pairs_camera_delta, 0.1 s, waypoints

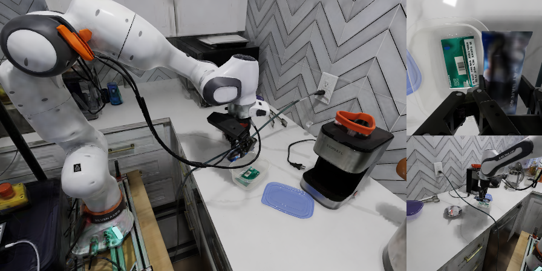R 131 62 755, 4 82 57, -63 -43 65, 44. Camera 583, -2 -82 -58

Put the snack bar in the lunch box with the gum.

position x=+36 y=+12 z=-41 rotation rx=-0.1 ry=-4.9 rz=-2.1 grip=-40
